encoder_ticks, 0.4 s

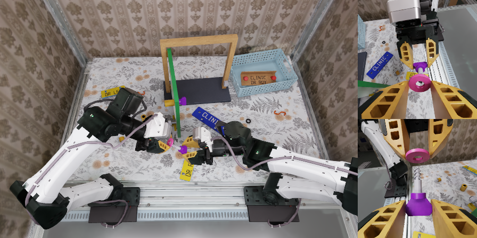R joints 59 57 31 10 -28 -4, 107 22 231, 4 97 -25, 100 -6 -7, 33. L joints -39 59 68 -66 41 48, 114 80 285, -8 -77 -63, -99 13 -3, 31. Camera -181 22 950, 49 3 -87, 0 -100 -3
2723,2696,2397,2160,1731,2003,33,1607,2722,2827,1300,2515,2590,31

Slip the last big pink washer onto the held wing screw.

2723,2696,2397,2159,1731,2003,0,1607,2721,2816,1301,2511,2587,0
